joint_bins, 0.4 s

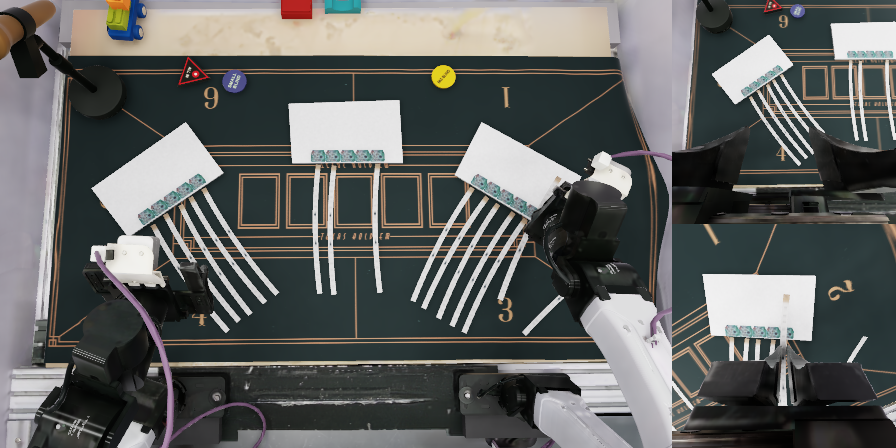R joints -3 78 39 -13 16 22, 316 -355 73, 58 -31 -76, -50 -87 -3, 8. L joints -19 35 30 -33 -15 -12, 222 266 151, 79 -1 -62, -1 -100 1, 93. Camera 209 17 813, 12 -1 -99, -1 -100 1

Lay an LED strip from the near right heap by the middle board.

156 147 146 123 136 139 3 128 128 128 128 128 128 254
